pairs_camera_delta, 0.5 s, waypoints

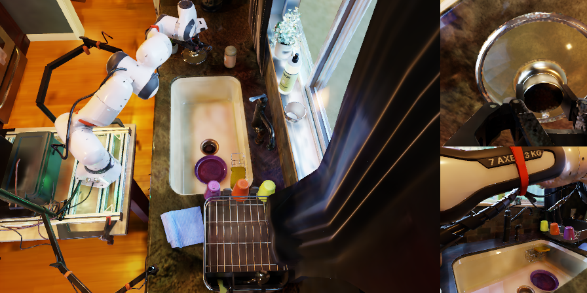R -150 -563 1643, 3 30 95, -89 -43 16, 43. Camera 1284, 2 -46 -89

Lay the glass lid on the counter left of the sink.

position x=+16 y=+2 z=+20 rotation rx=+1.0 ry=+3.3 rz=-0.3 grip=-41
